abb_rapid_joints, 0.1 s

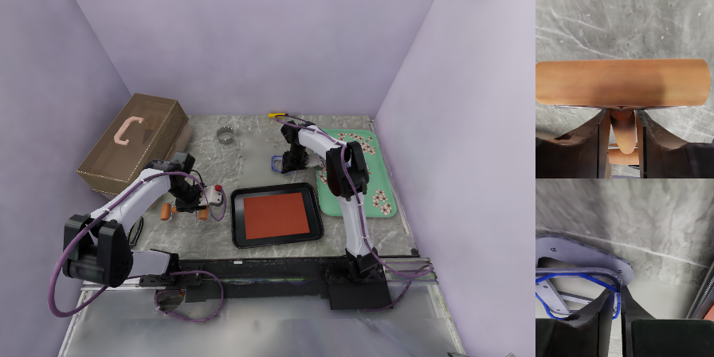R joints 23 134 107 -63 0 114, 413 -95 16, -2 0 -100, -100 2 2, 9. L joints -13 78 52 -61 14 75, 216 250 91, 0 -26 -97, -100 -4 0, 23. Camera -120 9 862, 50 -3 -86, -2 -100 2
T_ROB_R: MoveAbsJ [23.2,134.4,106.6,-62.8,-0.3,114.5], vmax, fine, tool0;
T_ROB_R: g_MoveTo 9.0;
T_ROB_L: MoveAbsJ [-12.9,77.7,52.0,-60.5,14.1,74.7], vmax, fine, tool0;
T_ROB_L: g_MoveTo 22.6;

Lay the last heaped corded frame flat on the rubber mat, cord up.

T_ROB_R: MoveAbsJ [23.1,134.2,108.9,-64.3,0.6,114.9], vmax, fine, tool0;
T_ROB_R: g_MoveTo 0.0;
T_ROB_L: g_MoveTo 0.0;
